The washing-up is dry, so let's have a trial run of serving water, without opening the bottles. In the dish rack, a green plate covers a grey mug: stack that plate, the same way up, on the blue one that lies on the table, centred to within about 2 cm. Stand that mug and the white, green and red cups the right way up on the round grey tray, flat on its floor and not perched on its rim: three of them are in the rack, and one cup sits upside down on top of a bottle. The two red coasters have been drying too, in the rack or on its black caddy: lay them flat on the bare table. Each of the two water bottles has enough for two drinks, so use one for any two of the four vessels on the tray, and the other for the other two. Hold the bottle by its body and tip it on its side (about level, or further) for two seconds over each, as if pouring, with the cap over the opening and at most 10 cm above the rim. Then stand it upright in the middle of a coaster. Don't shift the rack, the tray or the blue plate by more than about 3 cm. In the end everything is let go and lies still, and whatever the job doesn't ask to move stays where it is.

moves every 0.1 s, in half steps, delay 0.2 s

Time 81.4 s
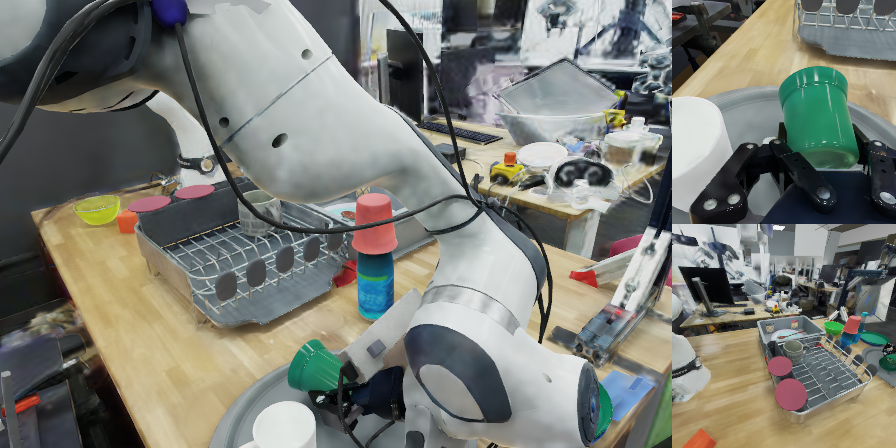C525 R491619371433546559566499575061e454501336

R511506517502506505490
R511508517502506505490
R511508517501506504490
R511504517501506504490
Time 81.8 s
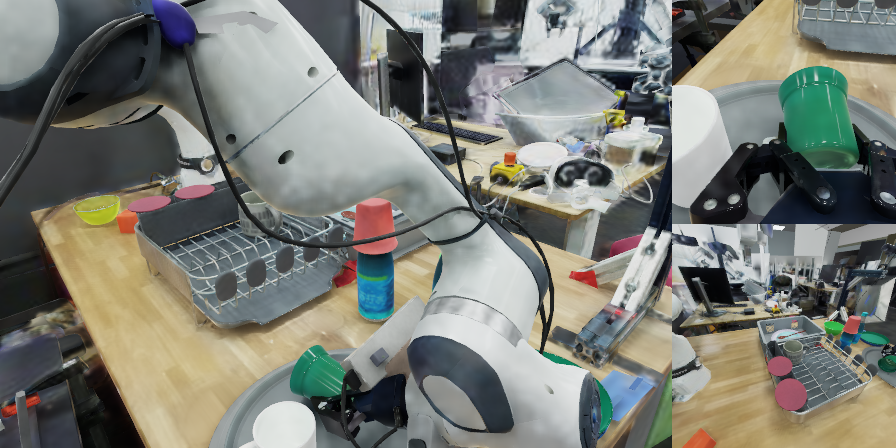C525 R491622371433546559566499575061e455504336

R511500517501506503490
R511500517501506503490
R511500517501506503490
R511500517501506503490
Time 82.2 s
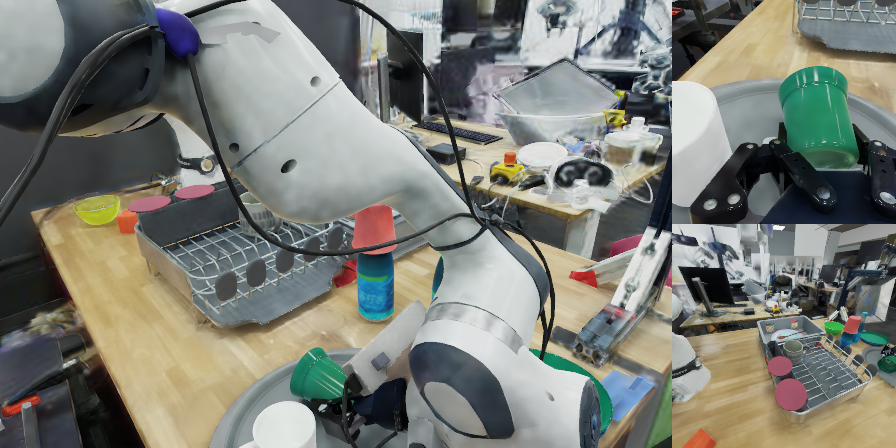C525 R491622371433545559566500575061e455505336

R511500517501506503490
R510500514
R508500509
R502500505
hold
